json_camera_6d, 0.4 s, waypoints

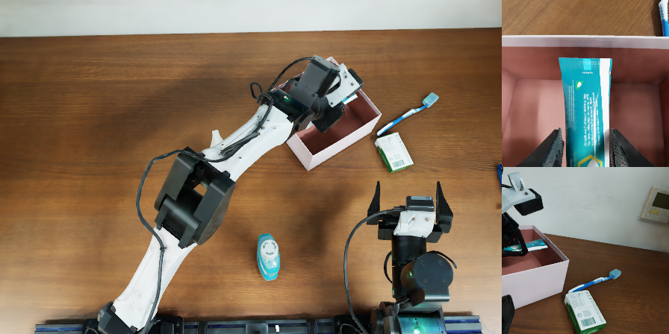R 287 40 765, 13 -90 41, 96 1 -27, 98. L 189 -143 948, 54 -16 83, 61 76 -24, 30. Camera 920, -1 -37 -93
{"right": {"position": [0.287, 0.040, 0.765], "rotation": [-0.240, -0.433, -0.869, 0.962, 0.012, -0.272], "gripper": 0.098}, "left": {"position": [0.189, -0.143, 0.948], "rotation": [0.587, -0.632, -0.506, 0.607, 0.757, -0.243], "gripper": 0.030}}

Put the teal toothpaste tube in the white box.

{"right": {"position": [0.287, 0.040, 0.765], "rotation": [-0.240, -0.433, -0.869, 0.962, 0.013, -0.272], "gripper": 0.098}, "left": {"position": [0.187, -0.121, 0.984], "rotation": [0.615, -0.634, -0.469, 0.584, 0.766, -0.270], "gripper": 0.010}}
